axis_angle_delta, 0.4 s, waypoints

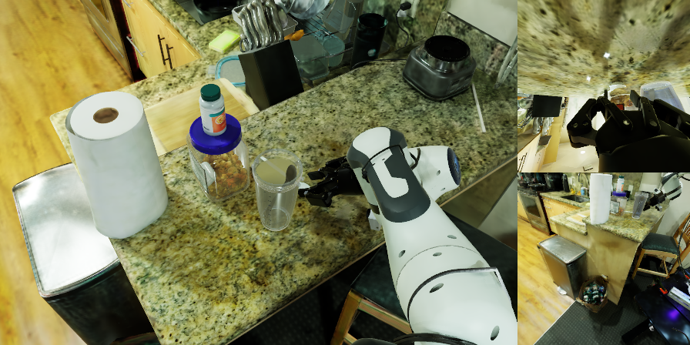R 764 -142 35, 43 66 -62, -83 55 0, 55. Camera 155 9 824, 64 -4 -77, -7 -100 -1

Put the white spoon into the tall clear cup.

position: 1.1 1.2 -2.0; rotation: 0.10 -0.97 0.23 0.1; gripper: 5.4
